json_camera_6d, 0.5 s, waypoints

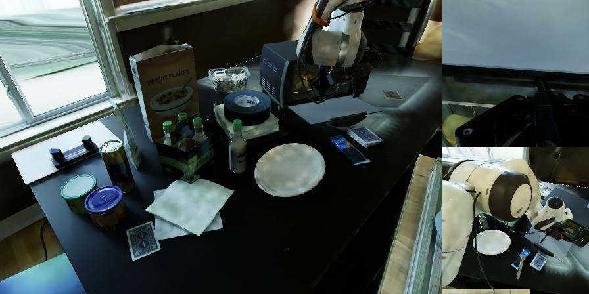R 393 -211 1067, 7 54 84, -95 29 -11, 0. Camera 545, -4 -80 -59
{"arm": {"position": [0.393, -0.211, 1.067], "rotation": [0.304, 0.789, -0.534, -0.950, 0.294, -0.106], "gripper": 0.000}}

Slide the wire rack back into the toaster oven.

{"arm": {"position": [0.389, -0.219, 1.062], "rotation": [0.309, 0.790, -0.529, -0.948, 0.301, -0.104], "gripper": 0.000}}
